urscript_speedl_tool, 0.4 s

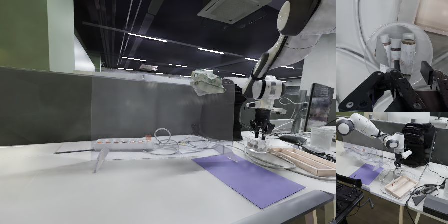R 549 201 784, 1 100 0, 29 0 -96, 40. Camera 290, 1 10 99, 100 -5 0

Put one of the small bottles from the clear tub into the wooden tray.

speedl(in_tool([0.000, 0.001, 0.037, 0.00, 0.00, 0.00]), a=5)
rq_move(140)
